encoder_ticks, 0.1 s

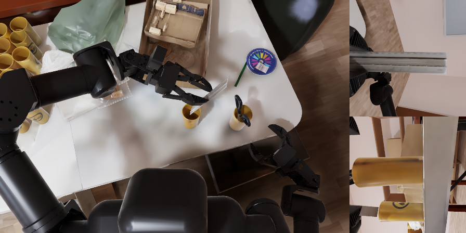R joints 39 -23 -24 -108 144 17 -53, 322 -314 97, 77 64 1, -64 77 0, 94. L joints 61 151 50 -100 95 -19 -46, 377 -118 325, -33 -91 -25, -94 34 0, 31. Camera 59 -22 1138, 30 -1 -95, -3 -100 0
2495,1785,1776,816,3691,2246,1441,94,2748,3761,2613,907,3130,1828,1528,31

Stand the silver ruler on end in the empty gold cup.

2495,1785,1776,816,3691,2246,1441,94,2768,3765,2606,917,3115,1813,1531,0
